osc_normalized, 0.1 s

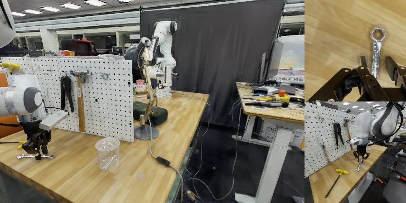R 415 212 17, 0 0 -100, -87 -50 0, 36. Camera 170 -492 444, 82 49 -30, 52 -86 1

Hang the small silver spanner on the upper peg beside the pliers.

[0.000, 0.000, 0.000, 0.000, 0.000, 0.000, 1.00]
